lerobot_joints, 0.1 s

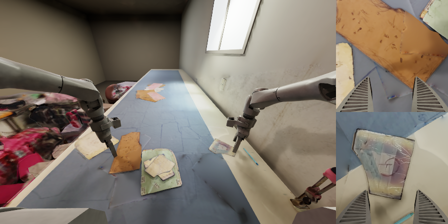R joints 39 -51 -143 -73 50 -33 51, 393 -445 46, 1 0 -100, 86 -51 1, 102. L joints -53 56 147 -98 -77 58 -25, 321 376 81, 0 -1 -100, -69 -72 0, 94. Base. Camera -120 25 611, 87 0 -50, 0 -100 0
{"right_j1.pos": 38.7, "right_j2.pos": -50.6, "right_j3.pos": -143.4, "right_j4.pos": -72.9, "right_j5.pos": 49.8, "right_j6.pos": -32.8, "right_j7.pos": 50.8, "right_grip.pos": 85, "left_j1.pos": -53.5, "left_j2.pos": 56.4, "left_j3.pos": 146.6, "left_j4.pos": -98.3, "left_j5.pos": -77.4, "left_j6.pos": 57.6, "left_j7.pos": -24.8, "left_grip.pos": 79, "forward.pos": 0.0, "left.pos": 0.0, "turn_left.pos": 0.0}

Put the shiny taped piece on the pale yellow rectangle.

{"right_j1.pos": 38.1, "right_j2.pos": -51.0, "right_j3.pos": -142.8, "right_j4.pos": -74.6, "right_j5.pos": 51.8, "right_j6.pos": -35.8, "right_j7.pos": 48.2, "right_grip.pos": 86, "left_j1.pos": -53.5, "left_j2.pos": 56.4, "left_j3.pos": 146.6, "left_j4.pos": -98.3, "left_j5.pos": -77.4, "left_j6.pos": 57.6, "left_j7.pos": -24.8, "left_grip.pos": 80, "forward.pos": 0.0, "left.pos": 0.0, "turn_left.pos": 0.0}
